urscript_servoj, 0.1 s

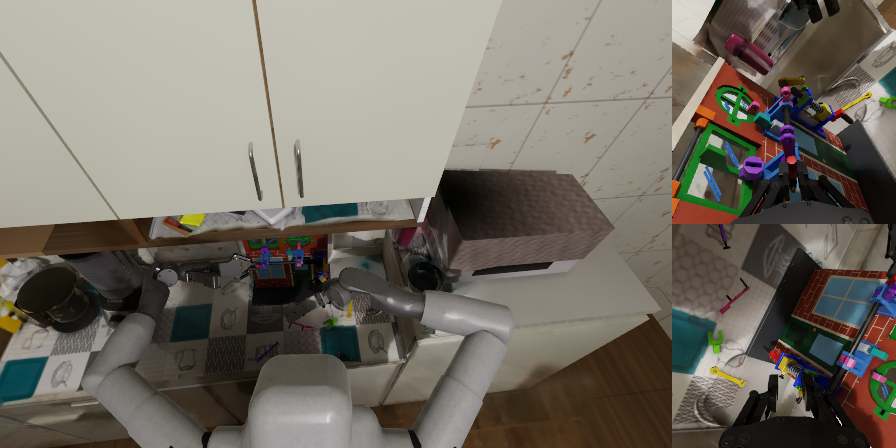R joints 104 36 -92 -113 15 38 56, 423 15 294, 40 38 -83, 67 49 55, 24. L joints -74 57 89 -58 -56 -56 -58, 534 207 269, 23 -96 -17, -68 -3 -74, 9. Camera -78 -32 1231, 63 -2 -77, -1 -100 2
servoj([1.8165, 0.6368, -1.6006, -1.9670, 0.2583, 0.6610, 0.9778]) # right
rq_move(170) # right
servoj([-1.2857, 0.9961, 1.5468, -1.0123, -0.9729, -0.9861, -1.0177]) # left
rq_move(224) # left

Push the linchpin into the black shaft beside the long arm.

rq_move(172) # right
servoj([-1.2794, 0.9846, 1.5482, -0.9910, -0.9781, -0.9968, -1.0236]) # left
rq_move(255) # left
